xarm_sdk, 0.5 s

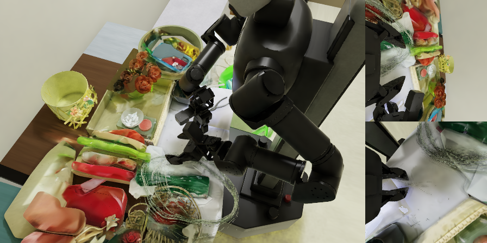R 197 32 24, 0 0 -100, 82 -57 0, 23. L 263 233 173, 80 -11 -59, -15 -99 -1, 92. Camera 14 756 1264, 19 -50 -84, -94 -35 0
right.set_servo_cartesian([197.0, 31.8, 24.1, -180.0, -0.2, 55.3])
right.set_gripper_position(212)
left.set_servo_cartesian([262.7, 233.0, 173.0, -178.9, -53.6, -9.5])
left.set_gripper_position(850)

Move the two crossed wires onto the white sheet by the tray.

right.set_servo_cartesian([197.8, 32.0, 14.6, -180.2, -0.3, 55.4])
right.set_gripper_position(199)
